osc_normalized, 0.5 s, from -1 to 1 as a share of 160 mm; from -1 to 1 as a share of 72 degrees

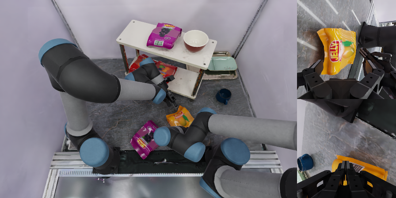R 128 -153 82, 31 -57 -76, -37 67 -65, 1. L 273 -68 113, -63 -50 -59, -50 -30 81, 85. Camera -160 32 947, 50 4 -86, 0 -100 -5

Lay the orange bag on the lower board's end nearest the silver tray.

[0.005, 0.009, -0.137, 0.000, -0.001, -0.017, 1.00, -0.002, 0.000, -0.001, 0.002, 0.000, 0.001, -0.99]
